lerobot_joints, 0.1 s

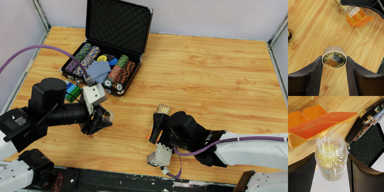R joints 58 79 22 14 4 -111, 223 -46 61, 46 58 -67, 4 74 67, 50. L joints -30 38 26 -20 26 16, 175 125 145, 43 -77 -48, -87 -49 1, 39. Camera -110 -17 719, 55 5 -84, 10 -99 0
{"right_j1.pos": 57.6, "right_j2.pos": 78.6, "right_j3.pos": 21.8, "right_j4.pos": 14.1, "right_j5.pos": 4.2, "right_j6.pos": -111.4, "right_grip.pos": 57, "left_j1.pos": -30.1, "left_j2.pos": 38.1, "left_j3.pos": 25.5, "left_j4.pos": -19.7, "left_j5.pos": 26.4, "left_j6.pos": 15.7, "left_grip.pos": 45}

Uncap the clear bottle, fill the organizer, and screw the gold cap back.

{"right_j1.pos": 61.4, "right_j2.pos": 80.3, "right_j3.pos": 21.3, "right_j4.pos": 17.7, "right_j5.pos": 14.0, "right_j6.pos": -113.0, "right_grip.pos": 8, "left_j1.pos": -30.1, "left_j2.pos": 38.1, "left_j3.pos": 25.5, "left_j4.pos": -19.7, "left_j5.pos": 26.3, "left_j6.pos": 15.7, "left_grip.pos": 0}
